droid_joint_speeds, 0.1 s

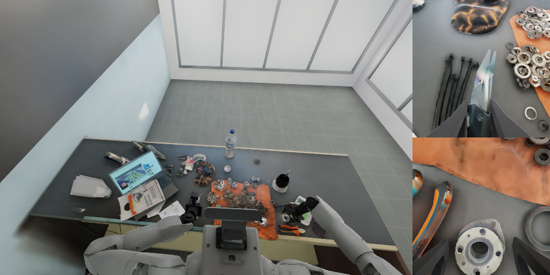R joints 16 -76 8 101 -12 11 72, 382 -419 16, -12 53 -84, 97 24 1, 65. L joints 17 64 -60 -134 78 13 -59, 424 167 64, 76 -12 -64, -13 -99 2, 24. Camera -67 67 1247, 67 4 -74, 5 -100 -1

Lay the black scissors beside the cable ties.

[0.00, 0.00, 0.00, 0.00, 0.00, 0.00, 0.00, 0.26, -0.05, -0.02, 0.01, 0.00, -0.01, 0.03, 0.01, 1.00]
